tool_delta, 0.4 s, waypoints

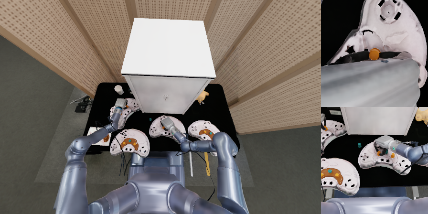R 43 855 148, -23 93 -28, -48 14 87, 17, tips 6 102 105, -7 121 136, -14 88 86, -30 82 72, -47 87 67. L -306 843 345, 17 98 3, -15 -1 99, 16, tips -14 108 108, -3 124 138, 8 84 88, 24 83 75, 41 91 65. Camera 901, 2 93 37, 100 -2 0

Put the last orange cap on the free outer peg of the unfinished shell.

R500500500500500500483t500500500i500500500l500500500 L500499505500500500484t500500500i500500500
